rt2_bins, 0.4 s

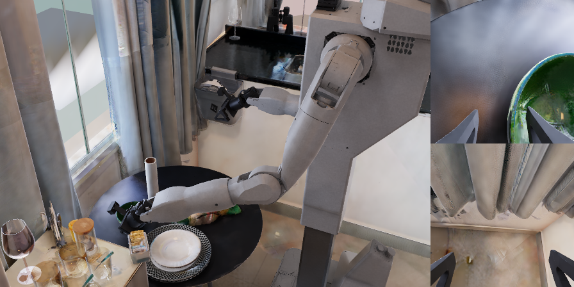R 594 -268 188, 78 -4 -62, 4 -99 12, 89. L 671 462 51, 63 -14 -77, 9 -96 26, 45. Base. Camera -196 1527 1349, 34 -75 -56, -91 -41 0

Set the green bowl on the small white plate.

0 128 128 128 128 128 128 1 132 125 126 128 127 128 195 128 128 128
